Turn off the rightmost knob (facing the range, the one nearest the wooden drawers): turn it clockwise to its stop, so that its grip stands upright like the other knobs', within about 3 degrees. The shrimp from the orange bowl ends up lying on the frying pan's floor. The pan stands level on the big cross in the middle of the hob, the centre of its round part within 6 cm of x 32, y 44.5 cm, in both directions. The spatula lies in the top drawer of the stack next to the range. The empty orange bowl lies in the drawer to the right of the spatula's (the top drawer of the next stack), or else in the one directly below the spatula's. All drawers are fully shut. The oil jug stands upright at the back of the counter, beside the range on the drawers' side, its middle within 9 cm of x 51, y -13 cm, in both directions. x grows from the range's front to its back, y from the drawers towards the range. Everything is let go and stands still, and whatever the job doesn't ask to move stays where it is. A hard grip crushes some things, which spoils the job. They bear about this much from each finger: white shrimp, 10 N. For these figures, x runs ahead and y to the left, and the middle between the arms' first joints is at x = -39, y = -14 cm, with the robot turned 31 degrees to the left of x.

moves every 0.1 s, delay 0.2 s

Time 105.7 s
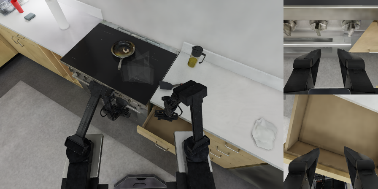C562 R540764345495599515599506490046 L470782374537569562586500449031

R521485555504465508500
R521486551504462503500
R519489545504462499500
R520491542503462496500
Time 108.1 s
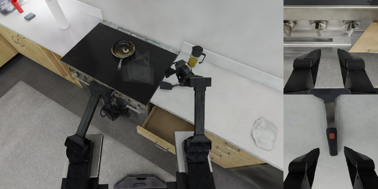C562 R578755413525597501502498600046 L470782374537569562586500449031

R501498503
hold
hold
hold
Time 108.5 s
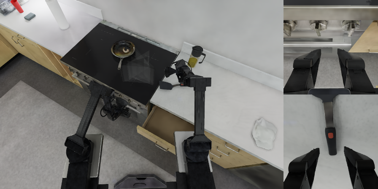C562 R578755414525597502502498600046 L470782374537569562586500449031

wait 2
R500509499499499500500
R502517499
R503527499500498500500
R503533499500497500500
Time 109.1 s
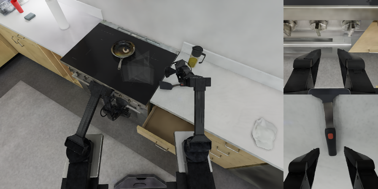C562 R578757414525597501501499600046 L470782374537569562586500449031

R503531499501497500500
R503527499
R503516500
R501508500
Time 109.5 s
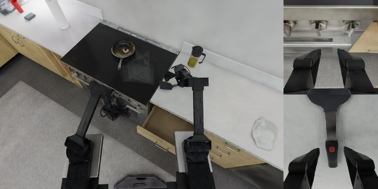C562 R579768413525597502498498600046 L470782374537569562586500449031

R502501501
hold
hold
hold
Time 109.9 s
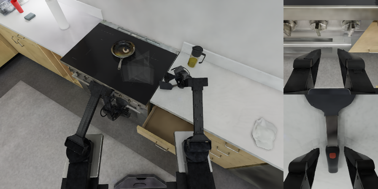C562 R579770413525597502497498600046 L470782374537569562586500449031

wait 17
R500500500500499500460
R500500500500499500460
R500500500500499500467
R499500499499499500478
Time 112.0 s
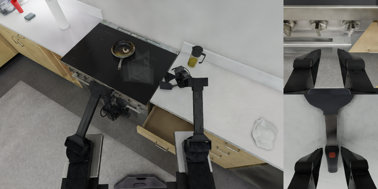C562 R579770413525597503498498600023 L470782374537569562586500449031

R500500499499500500478
R500500499499499500478
R500492501
R500485500
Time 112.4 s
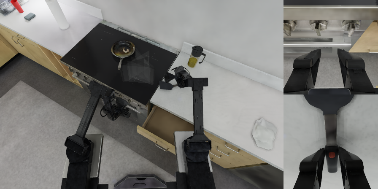C562 R579770413525597502498498600023 L470782374537569562586500449031

R498467496
R497451494
R494452484502504500490
R490462473502507500490
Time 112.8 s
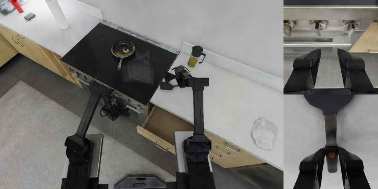C562 R579763410525597500497501600023 L470782374537569562586500449031

R484478456502510500490
R479487446502511500490
R477492437502512500490
R477494433502512500490
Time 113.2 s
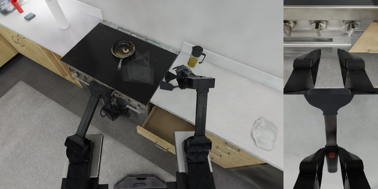C562 R576755396525597498510500600023 L470782374537569562586500449031

R477496429501513500490
R476497426501513500490
R477498424500513500490
R477498423500513500490
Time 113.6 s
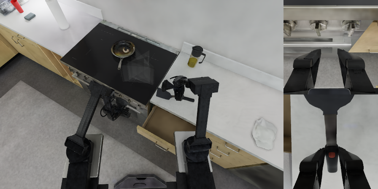C562 R569754371524597494527499596023 L470782374537569562586500449031

R478500423500514500490
R477501423500514500490
R481514432500512500490
R485525443499510500490
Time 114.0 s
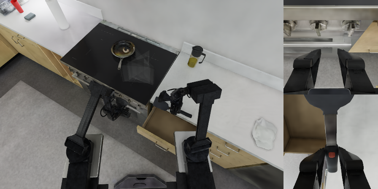C562 R561754345523597491545498589023 L470782374537569562586500449031

R491539461499505500490
R496547473
R499552484
R500553489497498500490
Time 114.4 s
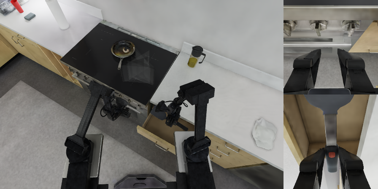C562 R556765332521597490554497584023 L470782374537569562586500449031

R500554494498498500490
R500554495
R500554495498497500490
R501554494498496500490
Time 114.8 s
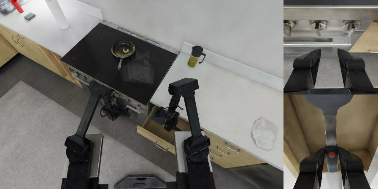C562 R556783330521597489556497583023 L470782374537569562586500449031

R501554494498497500490
R501554494498496500490
R501544494498496500490
R501533493498497500490
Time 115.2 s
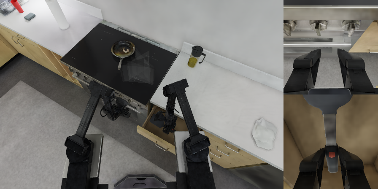C562 R556801330521597489555497584023 L470782374537569562586500449031

R502519494
R502510493
R502505492
R502503493
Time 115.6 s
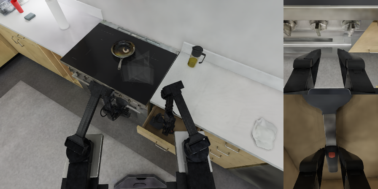C562 R556808331521597490553498585023 L470782374537569562586500449031

R502502493498500499521
R502502492498500499521
R502502494498500500518
R501502497
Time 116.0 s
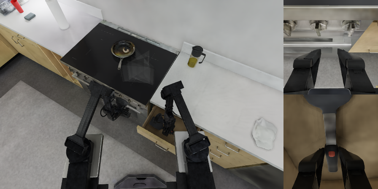C562 R556809330522597489553498585040 L470782374537569562586500449031

R501501498
hold
hold
hold
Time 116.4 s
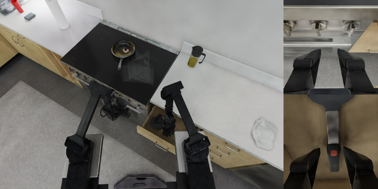C562 R556809329522597488553499585043 L470782374537569562586500449031

hold
hold
hold
R500492499
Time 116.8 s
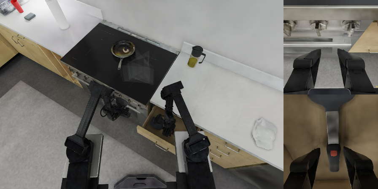C562 R556809329521597488553499585043 L470782374537569562586500449031

R500483499
R500462500
R499445502
R499435501
R501433499501503499500
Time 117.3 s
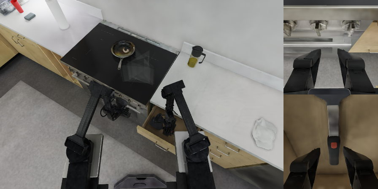C562 R556799329521597488551500586043 L470782374537569562586500449031

R496441492500499499480
R491450487499495498480
R485467479497482498488
R481480476495471497500
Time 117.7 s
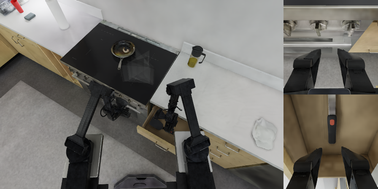C562 R555779328522597488548500588026 L470782374537569562586500449031

R479489471493465497500
R477493469493463497500
R476495468493462497500
R476497468493462497500
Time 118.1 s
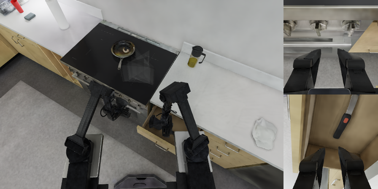C562 R547775319529595491511506599024 L470782374537569562586500449031

R478497467493462497500
R479498467493463496500
R480498467493463496500
R479499467493462496500
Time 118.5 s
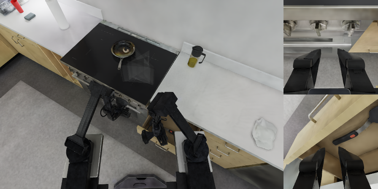C562 R538774309533594498465514593024 L470782374537569562586500449031

R478503471494463497500
R480506474494463497500
R484518478495471497500
R485528481496480498500
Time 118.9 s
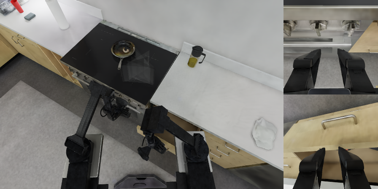C562 R530774298536593507428523565024 L470782374537569562586500449031

R491549488498490499500
R495566493499495500500
R500564499
R502555501
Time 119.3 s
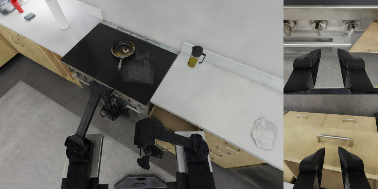C562 R526790294536593510419526552024 L470782374537569562586500449031

R504535508
R508519513
R510508517
R511503518
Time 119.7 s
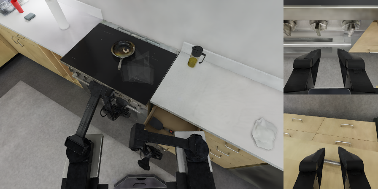C562 R528804296536593510418526551024 L470782374537569562586500449031

R513501521
R517500524
R527498535
R535498544
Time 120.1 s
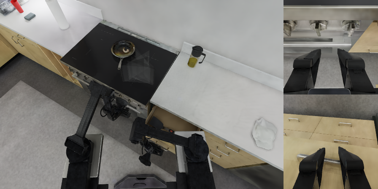C562 R529806302534594510417524551024 L470782374537569562586500449031

R538497550
R539497551
R538497549
R537497548
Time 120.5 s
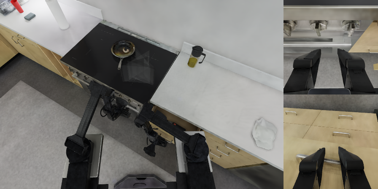C562 R539806319534593510418525551024 L470782374537569562586500449031

R535497550
R533497552
R528497549
R524496544503501500500
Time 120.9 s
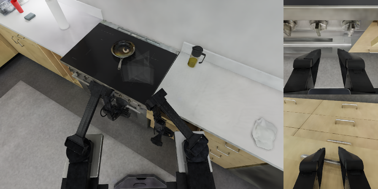C562 R552806334536593509417527549023 L470782374537569562586500449031

R517496536503501500500
R513496531
R512495529
R512495528
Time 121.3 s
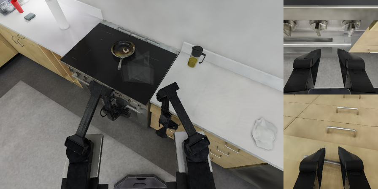C562 R559806345536593509418527550023 L470782374537569562586500449031

R511495528
R510495527503501500500
R506495520
R503494515503501500500
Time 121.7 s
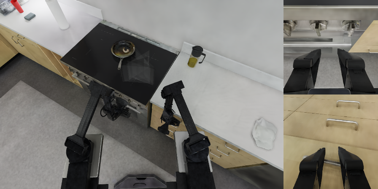C562 R563806351536593509417527550023 L470782374537569562586500449031

R502494515503501500500
R502494514503501500500
R499489509504501500500
R495484504504500500500
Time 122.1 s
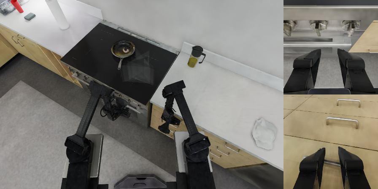C562 R563806351536593508418528550023 L470782374537569562586500449031

R487474491503500499500
R480467478
R479472475
R484478479
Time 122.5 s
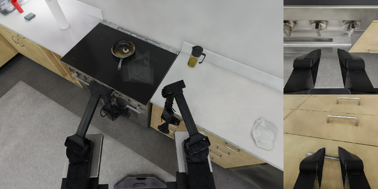C562 R560800349537592510419527552023 L470782374537569562586500449031

R492486489
R497492495
R499495498
R499496499
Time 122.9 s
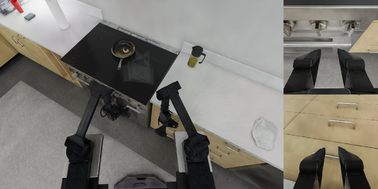C562 R557796343537592511418527551023 L470782374537569562586500449031

R499496499
R498496499
R498497500
R498498501
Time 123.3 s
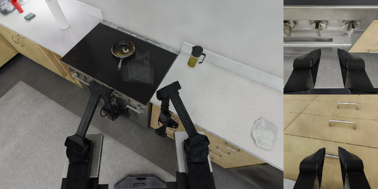C562 R557795343537592511418527551023 L470782374537569562586500449031

hold
hold
hold
hold
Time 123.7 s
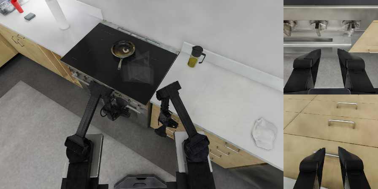C562 R556795343537592511418526551023 L470782374537569562586500449031

hold
hold
hold
hold
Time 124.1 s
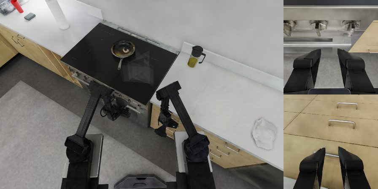C562 R556795343537592511418526551023 L470782374537569562586500449031

hold
hold
hold
hold
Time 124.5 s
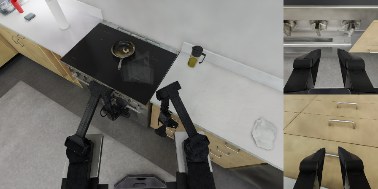C562 R556795343537592511418526551023 L470782374537569562586500449031

hold
hold
hold
hold
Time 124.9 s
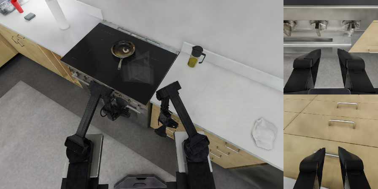C562 R556795343537592511418526551023 L470782374537569562586500449031

done
